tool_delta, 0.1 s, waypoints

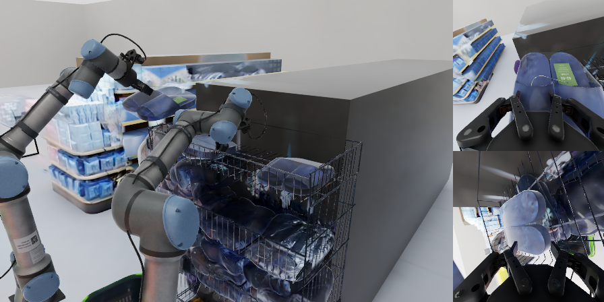R -54 388 1288, -33 71 62, 29 70 -65, 76. L -321 200 1388, 45 58 68, 73 20 -65, 58. Camera 1648, 0 31 95, 100 0 0

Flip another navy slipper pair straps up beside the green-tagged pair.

R499504502500502501499 L501502504496495495461
